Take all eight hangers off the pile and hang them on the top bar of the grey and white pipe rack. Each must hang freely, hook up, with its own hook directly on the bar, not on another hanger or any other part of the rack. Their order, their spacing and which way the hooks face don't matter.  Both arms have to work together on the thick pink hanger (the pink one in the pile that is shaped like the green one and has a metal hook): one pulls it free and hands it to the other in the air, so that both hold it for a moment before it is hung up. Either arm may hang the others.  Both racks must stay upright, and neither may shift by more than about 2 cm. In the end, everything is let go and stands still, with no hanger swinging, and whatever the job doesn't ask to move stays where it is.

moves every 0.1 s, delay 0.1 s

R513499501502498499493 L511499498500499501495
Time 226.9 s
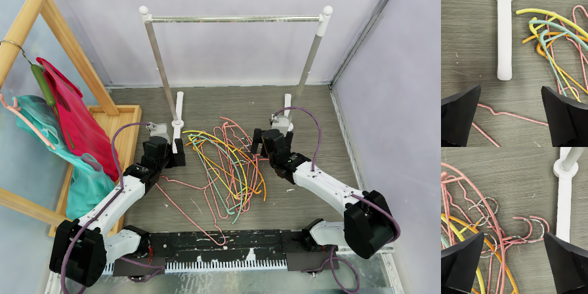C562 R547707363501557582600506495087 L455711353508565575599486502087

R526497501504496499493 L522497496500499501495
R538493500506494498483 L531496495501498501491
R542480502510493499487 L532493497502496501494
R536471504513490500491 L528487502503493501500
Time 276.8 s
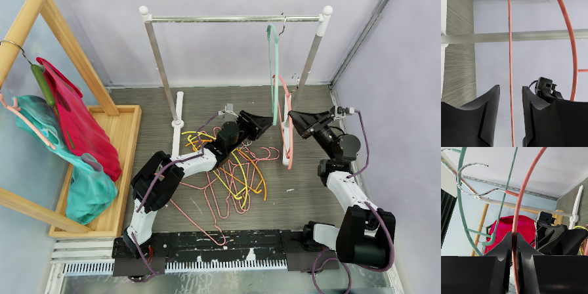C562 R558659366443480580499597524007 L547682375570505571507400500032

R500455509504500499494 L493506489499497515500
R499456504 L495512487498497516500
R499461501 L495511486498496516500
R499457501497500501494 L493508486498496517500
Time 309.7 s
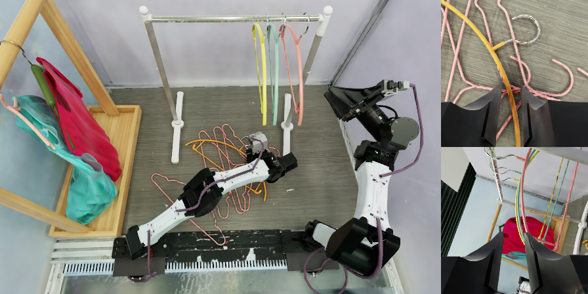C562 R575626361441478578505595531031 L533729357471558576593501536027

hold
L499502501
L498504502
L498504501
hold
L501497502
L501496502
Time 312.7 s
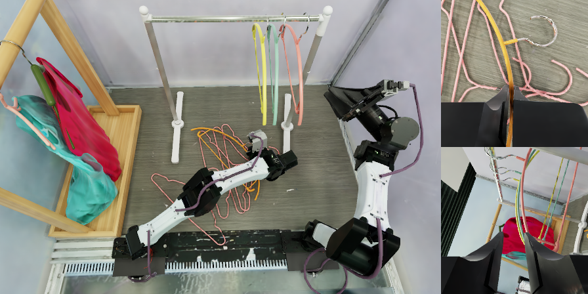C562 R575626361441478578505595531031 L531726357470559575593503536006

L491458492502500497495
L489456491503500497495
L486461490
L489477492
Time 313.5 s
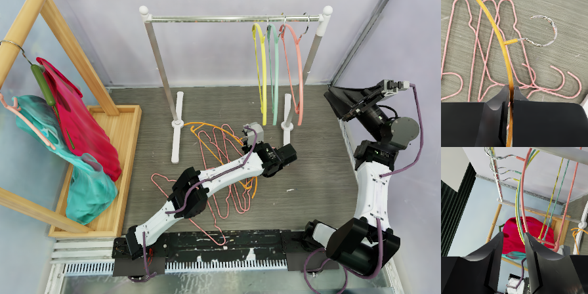C562 R575626361441478578505595531031 L526709355471559575593499537006

L500502498
hold
L502498499
L501498499
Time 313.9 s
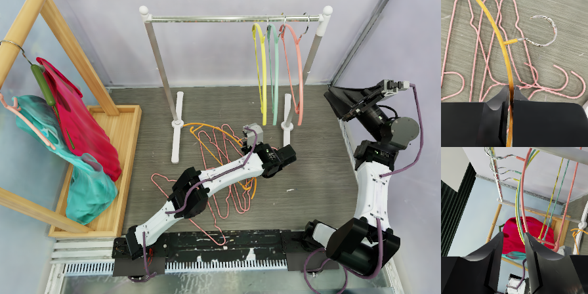C562 R575626361441478578505595531031 L526711354470559575593501537006

L500498500
L499497501
L499495503
L500495503
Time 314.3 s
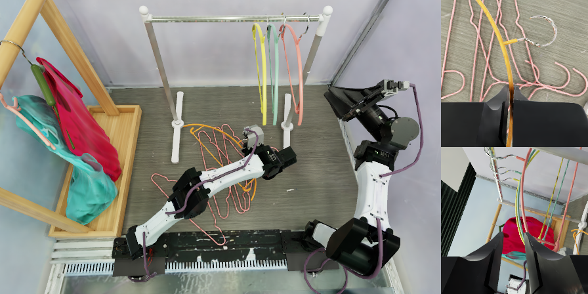C562 R575626361441478578505595531031 L526711353470559575593502536006

L500495503
L500496502
L500496502
L501497501
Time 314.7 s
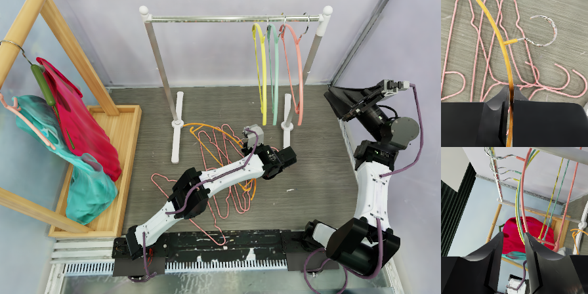C562 R575626361441478578505595531031 L526711354470558575593502536006

L501498501
hold
hold
L496491497501501495495
L492482494502503492495
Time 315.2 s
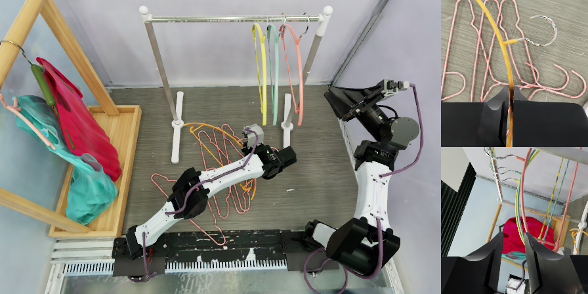C562 R575626361441478578505595531031 L526710354470558576593501536006

L488474490503504489495
L491468490504505486495
L494468489505507483495
L493473487504508483495
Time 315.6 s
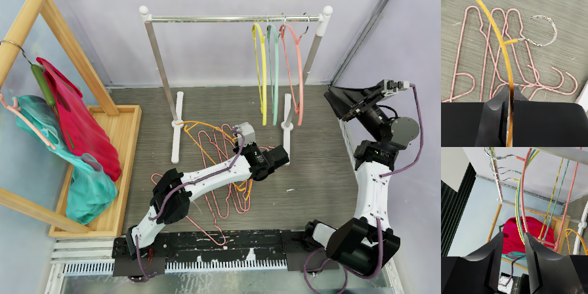C562 R575626361441478578505595531031 L520700351477557579593489535006

L492471485505510482495
L495465485505512479495
L497460485506514477495
L499456485506515475495
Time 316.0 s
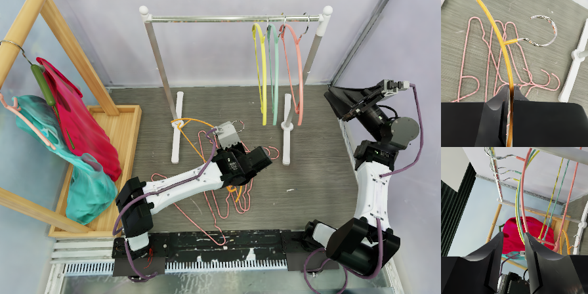C562 R575626361441478578505595531031 L512687347490552585591471529006

L502456488506515475495
L504457490506516476495
L507459494506516476495
L507460497507517477495
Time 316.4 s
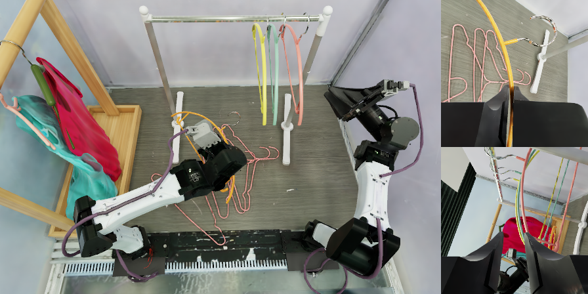C562 R575626361441478578505595531031 L506669342510543590582446516006

L510458500507517477495
L513456502508518477495
L518454505509519476495
L520454507510519476495
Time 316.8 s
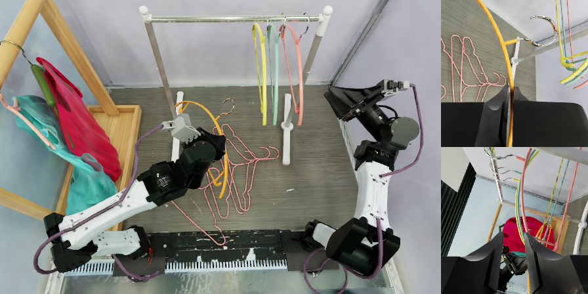C562 R575626361441478578505595531031 L501653342526530592568427505006

L524453509510520476495
L527451511511520475495
L530448515512521475495
L532442518513521473495
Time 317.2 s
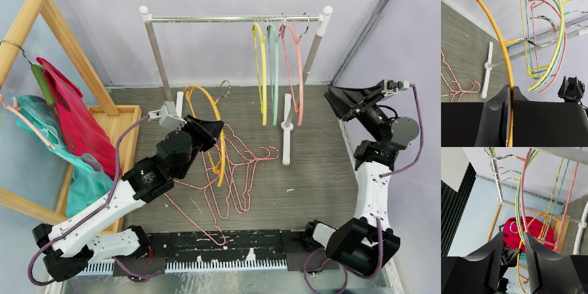C562 R575626361441478578505595531031 L500640346537515592551414494006

L536439523514521472495
L540436526514521471495
L540439526514521473495
L538442523514520475495
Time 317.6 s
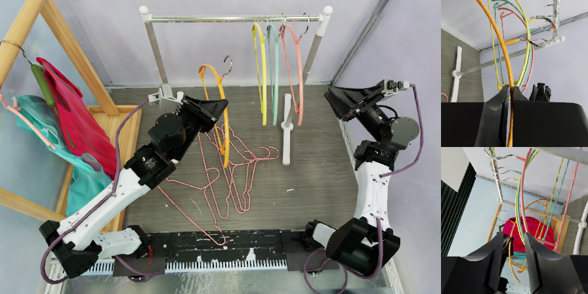C562 R575626361441478578505595531031 L504627356545499589530406483006

L534449518514518479495
L531456514513516482495
L529462512512515484495
L526465513511514486495
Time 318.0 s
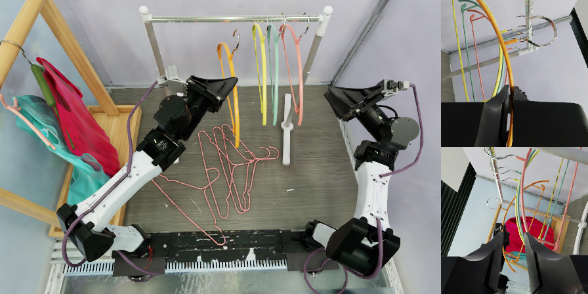C562 R575626361441478578505595531031 L510617364550485585512404475006

L522473508510513489495
L518480502509511493495
L515487496508510495495
L514488495508510496495
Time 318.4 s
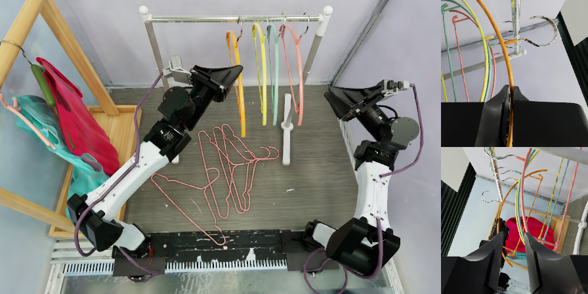C562 R575626361441478578505595531031 L513612368551478583504404472006

L514489495508510497495
L514490495508509498495
L513492496507508498495
L509493496506507498495
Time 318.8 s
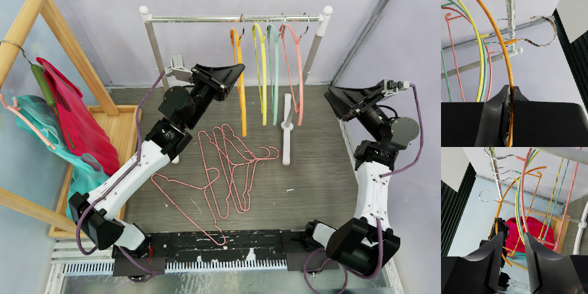C562 R575626361441478578505595531031 L514611368553475581501405470006

L505492495505505499495
L502492495504503499495
L500494496
L500498498
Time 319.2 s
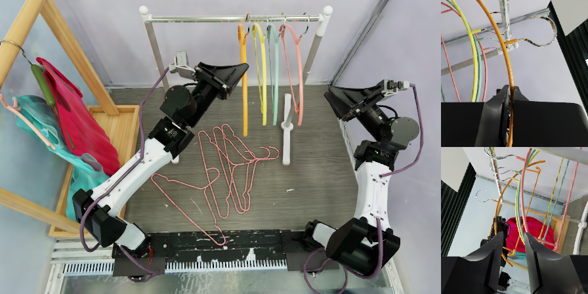C562 R575626361441478578505595531031 L516609368557471577498406466006

hold
L500502501
L500502501
L500502501
L500502501
L500502501
L500502501
L500502501
L500502501
L501502508
L503501515
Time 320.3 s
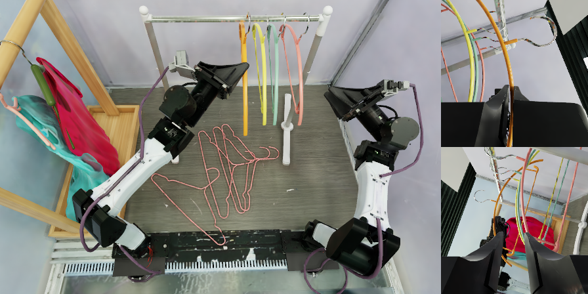C562 R575626361441478578505595531031 L516608367557470576498406465006

L506500521
L507504526
L507508527
L507508525498501502495
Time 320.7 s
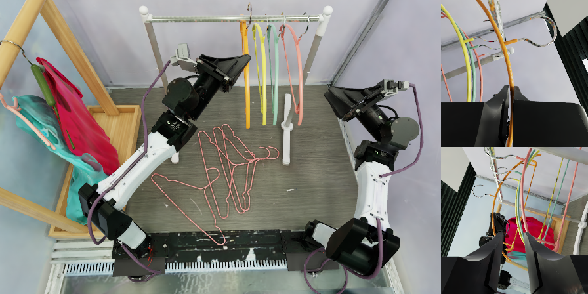C562 R575626361441478578505595531031 L517606372556469577498407464006

L507508522498502501495
L507508520498503501495
L506513515498503501495
L506518512498503500495
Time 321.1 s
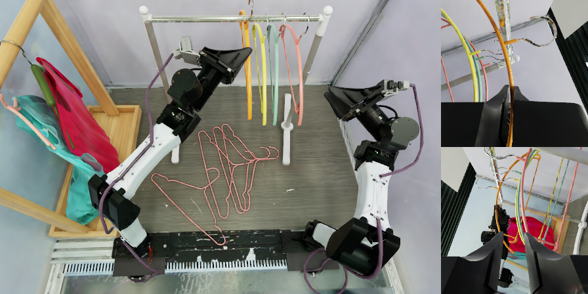C562 R575626361441478578505595531031 L519607379555470578499407464006

L505521510498503500495
L504522510
L504525511499502500495
L504529513
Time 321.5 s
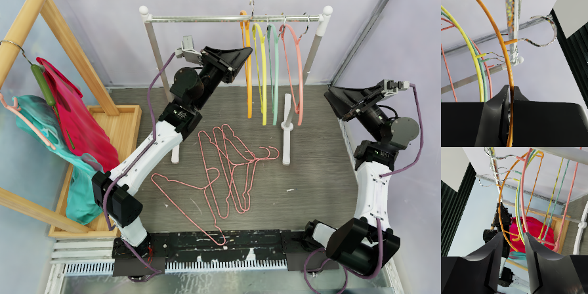C562 R575626361441478578505595531031 L519609382556470578500407464006

L504530511498502501495
L504528509
L503524507
L503519505
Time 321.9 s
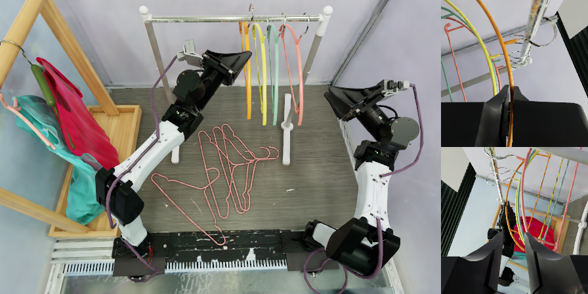C562 R575626361441478578505595531031 L519615384556472578501406466006

L502518504500502500495
L502520503
L502522503499501501495
L502522503
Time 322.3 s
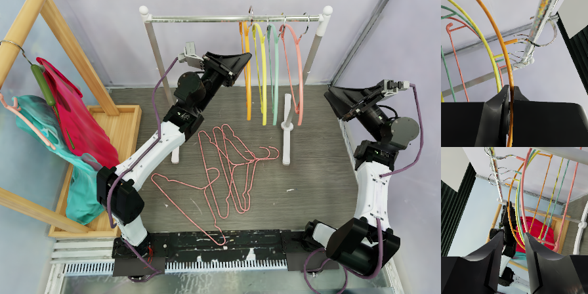C562 R575626361441478578505595531031 L520617385556472578501406465006

L501518502
L501514501
L501511501
L501510501
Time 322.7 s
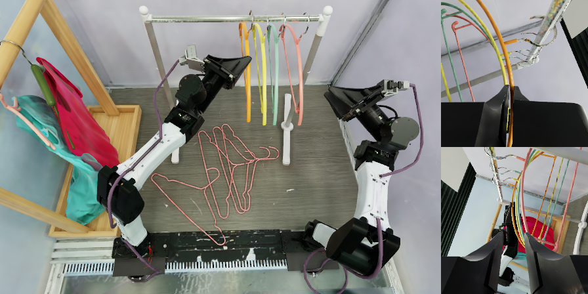C562 R575626361441478578505595531031 L520620385556473578501406466006

L501510501
L501510501
L501510501
L500506501
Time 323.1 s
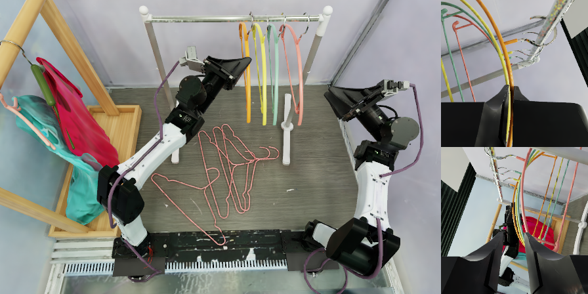C562 R575626361441478578505595531031 L520621385556473578501406466006

L500502500
hold
hold
L501502501
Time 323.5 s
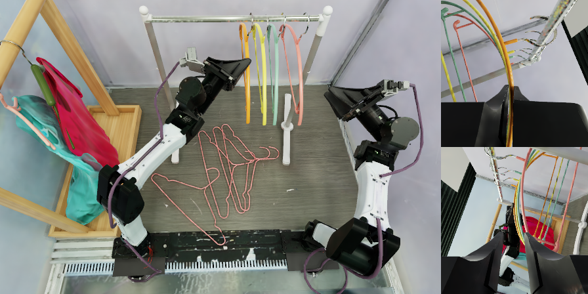C562 R575626361441478578505595531031 L520622385556472578501406466006

L500502501
L500502501
L500502501
L500502501
L501502501
L501502501
L501502501499500501527
L500501500500500500527
L500500500500500500524
hold
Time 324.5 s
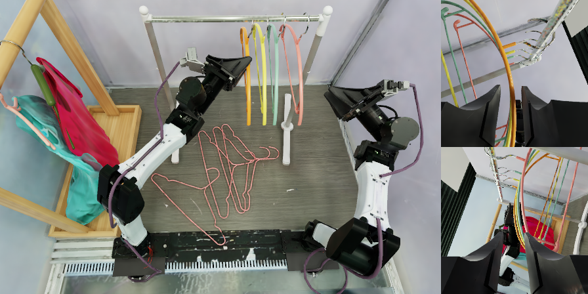C562 R575626361441478578505595531031 L520622385557472578501406466030

hold
hold
hold
L492503496
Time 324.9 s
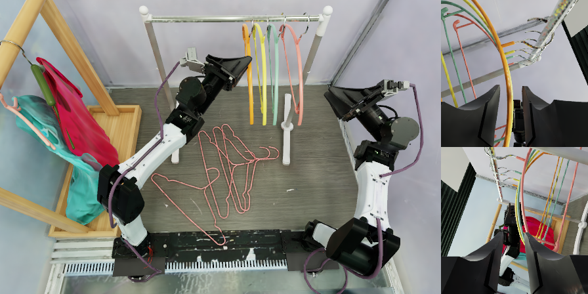C562 R575626361441478578505595531031 L520622385557472578501406466031

L484504493
L476506489
L470496482
L468495475504501502500
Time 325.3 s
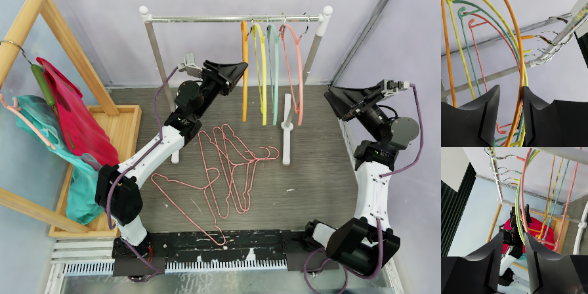C562 R575626361441478578505595531031 L517630386557477579504405470031

L470499471505501505500
L477499475505501505500
L483510478505500510500
L487519480505500513500
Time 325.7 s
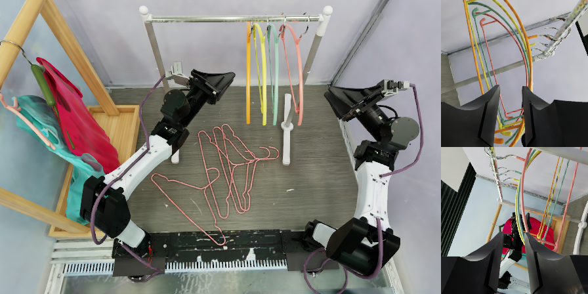C562 R575626361441478578505595531031 L508633381558480579509405470031

L487528480504499516500
L488532480504498518500
L490533479504498519500
L492533480504498520500
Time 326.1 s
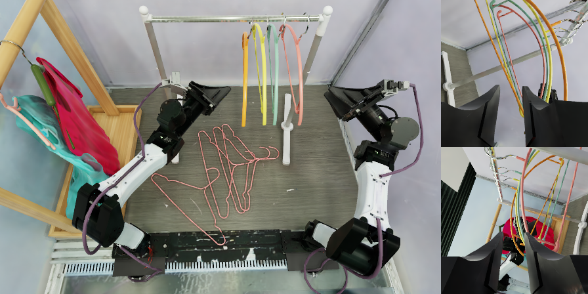C562 R575626361441478578505595531031 L505644376559488580522407470031

L495537480503498521500
L497539481502498522500
L499538481502497521500
L502539481502497521495
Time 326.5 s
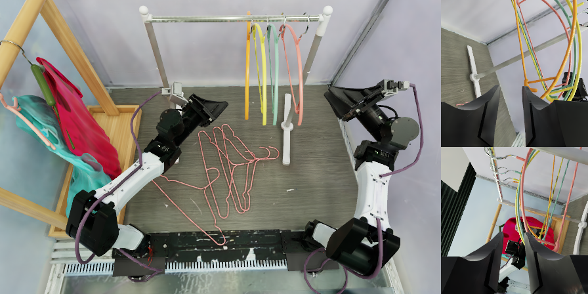C562 R575626361441478578505595531031 L504656371560498580539413469031

L502540482502496522495
L501536484502495521500
L503537485502495522500
L504537485502494522500
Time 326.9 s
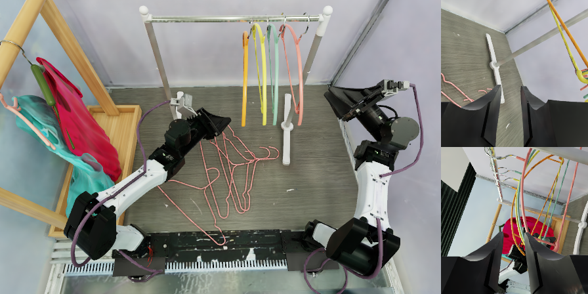C562 R575626361441478578505595531031 L506669366560510580554422469027

L503534486502494521500
L505538486502494522500
L506542488502494523500
L507542489501494522500
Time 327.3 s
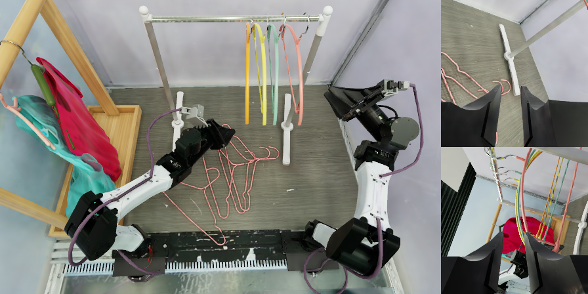C562 R575626361441478578505595531031 L511679360556519581569435468027

L509548489500494524500
L510549489499493525500
L509544490500493524500
L512541490501493524500
